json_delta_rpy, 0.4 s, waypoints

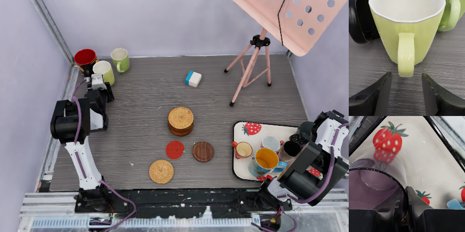R 125 -470 76, -31 -27 -91, -65 76 0, 7. L 507 356 55, 98 10 -15, 10 -99 1, 43. Camera -172 10 951, 50 2 -86, -1 -100 -2

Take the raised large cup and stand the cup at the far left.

{"right": {"position": {"x": -9.6, "y": 0.9, "z": 44.1}, "rotation": {"roll": 0.9, "pitch": 1.0, "yaw": 0.6}, "grip": 0.00}, "left": {"position": {"x": -84.7, "y": -62.5, "z": 21.6}, "rotation": {"roll": -0.1, "pitch": 3.0, "yaw": -8.0}}}
